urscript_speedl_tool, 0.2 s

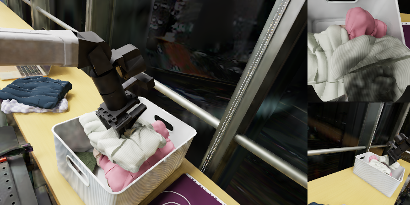R -30 363 429, 40 89 23, 68 -12 -73, 50. Camera 551, 10 48 87, 98 -21 0

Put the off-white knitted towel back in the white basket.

speedl(in_tool([-0.010, -0.004, 0.022, 0.01, -0.05, 0.00]), a=5)
rq_move(222)
